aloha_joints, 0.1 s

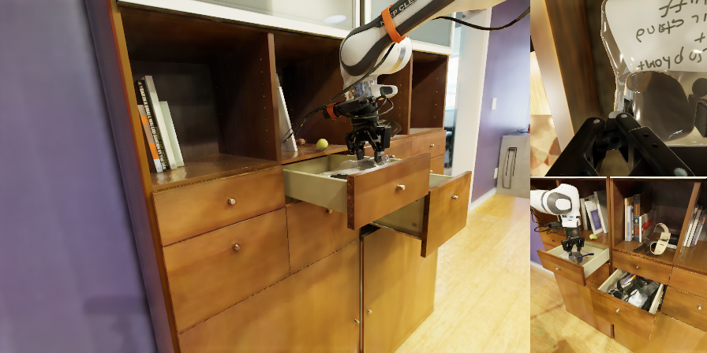R joints 12 3 -6 -108 -1 103 91, 533 52 326, -15 -3 -99, 98 11 -15, 56. Camera -10 614 474, 90 -39 -22, -41 -91 -8
[0.207, 0.056, -0.102, -1.887, -0.020, 1.797, 1.586, 0.63]

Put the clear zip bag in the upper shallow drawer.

[0.208, 0.072, -0.101, -1.898, 0.006, 1.820, 1.607, 0.20]
